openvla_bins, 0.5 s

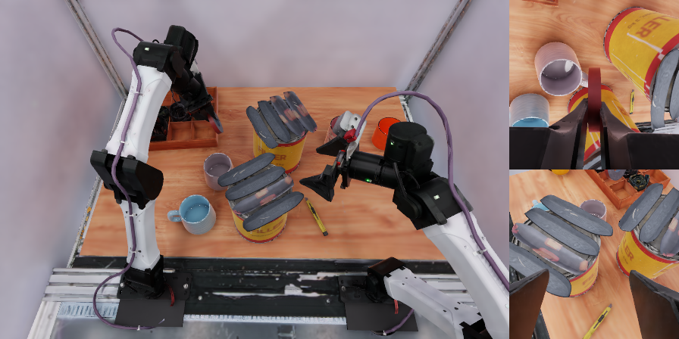R 131 -11 638, -84 -24 48, 46 -79 41, 85. L -122 -151 796, 29 18 94, 89 -40 -20, 12. Camera 854, -2 -51 -86

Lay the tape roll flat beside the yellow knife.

127 130 127 128 125 126 255 165 146 91 130 173 144 0
